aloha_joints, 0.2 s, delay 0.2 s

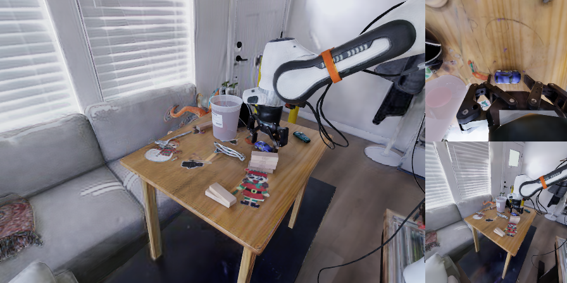R joints 7 3 -12 -122 0 124 -77, 547 -45 8, 1 0 -100, -96 29 -1, 88. Camera 339 587 433, 47 -71 -53, -83 -56 1
[0.128, 0.048, -0.210, -2.123, 0.007, 2.172, -1.349, 1.00]

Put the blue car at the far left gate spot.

[0.121, 0.048, -0.206, -2.120, 0.003, 2.166, -1.350, 1.00]
